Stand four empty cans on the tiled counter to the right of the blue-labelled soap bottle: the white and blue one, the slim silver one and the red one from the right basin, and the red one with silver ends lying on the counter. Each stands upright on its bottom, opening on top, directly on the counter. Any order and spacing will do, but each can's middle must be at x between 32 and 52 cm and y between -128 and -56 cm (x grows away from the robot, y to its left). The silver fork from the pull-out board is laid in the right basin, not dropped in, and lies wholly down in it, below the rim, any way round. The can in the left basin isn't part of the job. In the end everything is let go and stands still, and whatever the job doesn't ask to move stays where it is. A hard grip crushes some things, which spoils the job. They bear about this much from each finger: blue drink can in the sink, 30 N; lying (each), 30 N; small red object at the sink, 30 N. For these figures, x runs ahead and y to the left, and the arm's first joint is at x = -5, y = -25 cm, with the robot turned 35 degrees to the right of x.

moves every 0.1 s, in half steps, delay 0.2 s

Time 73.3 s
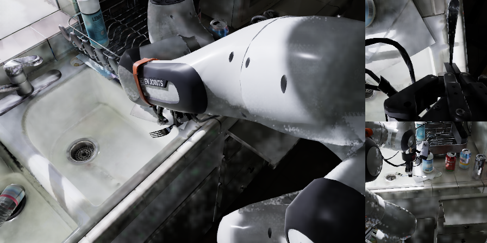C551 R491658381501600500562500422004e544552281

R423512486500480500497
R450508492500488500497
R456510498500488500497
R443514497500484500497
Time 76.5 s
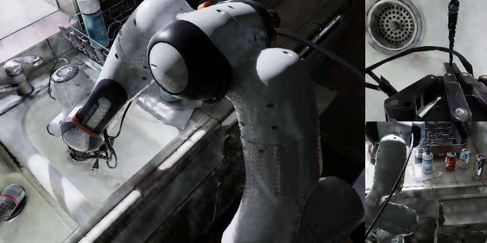C551 R429713393500600499599500488004e510573350

R511538521
R506536520
R500514511
R499510504
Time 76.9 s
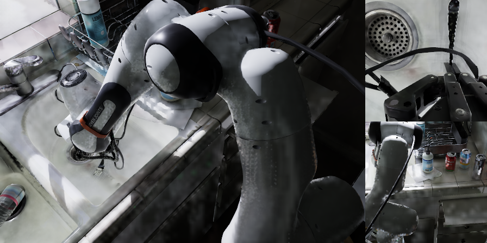C551 R431719396500600499599500488004e509577353

R499514501
R500520503
R499516504
R497514503
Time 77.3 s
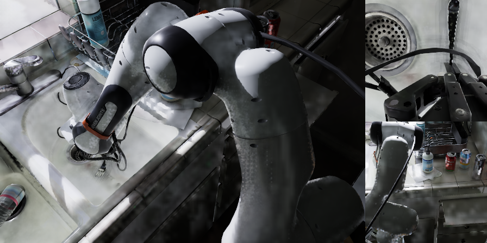C551 R431722397500600499599500488004e508579355

R497514503
R497516503
R499510504
R499504501
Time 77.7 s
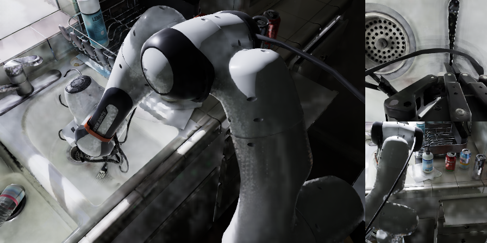C551 R431725397500600499599500488004e507580356

R499504501
R499504501
R499504501
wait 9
R500502500500500500537
R500500500500500500537
R500488500500500500534
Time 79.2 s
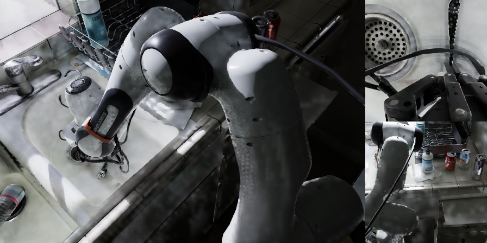C551 R431725397500600500599500488007e507580356

R504476501499500499524
R501458499499498499514
R498446493499498499505
R496432480500498497500
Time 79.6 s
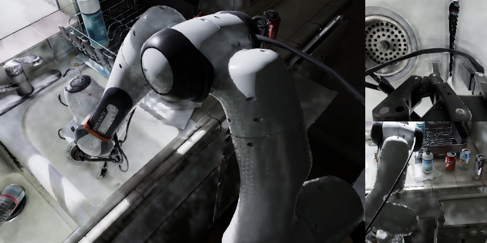C551 R430720398500600500599500489041e508578354

R495422473500496494500
R502412474499498499540
R510414480497504503540
R523420486499504504540
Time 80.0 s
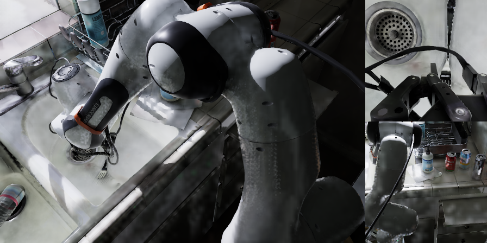C551 R428707394502600500599498490044e511571349

R525420488499500501534
R521406492497498500524
R523394499499500499515
R512390508499500499505
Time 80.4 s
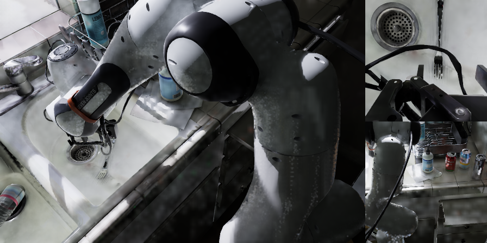C551 R432690393500600500599500488083e518562339

R499394510
R485412516
R482426519
R489462506
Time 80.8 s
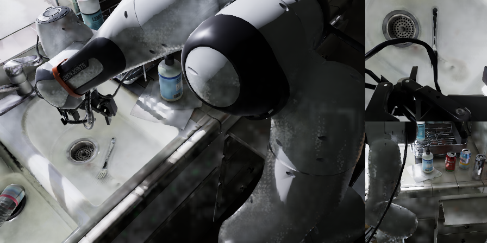C551 R432669396500600500599500488088e522557332

R497486497
R503502494
R501498496
R501496496
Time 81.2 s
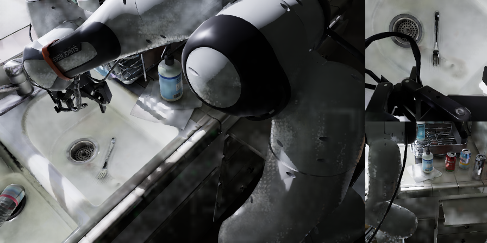C551 R431664398500600500599500488088e522557331

R501496496
R501498496
R503498497
hold
hold
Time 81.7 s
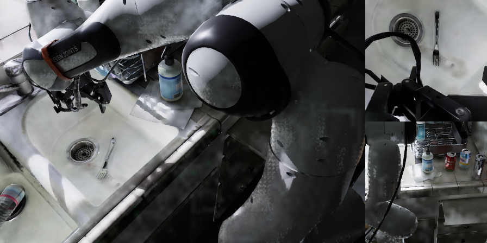C551 R431664397500600499599500488088e522557331

hold
hold
hold
hold
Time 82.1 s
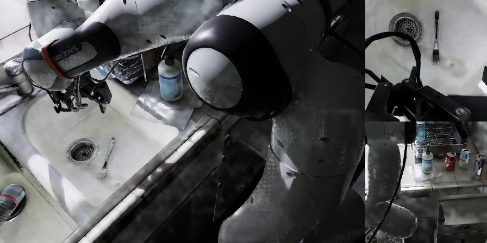C551 R431664397500600499599500489088e523557331

hold
hold
hold
hold
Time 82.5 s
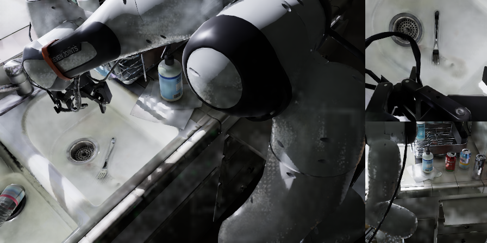C551 R431664397500600499599500489088e523557331

hold
hold
hold
hold
